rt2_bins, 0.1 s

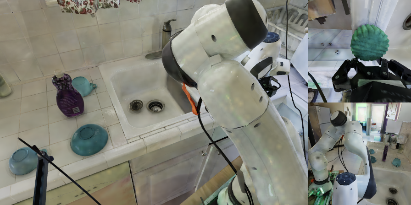R 256 -444 20, -6 -39 -92, 98 -17 1, 68. Camera -20 378 659, 58 -41 -71, -58 -81 0

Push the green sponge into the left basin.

0 130 138 129 131 128 127 58
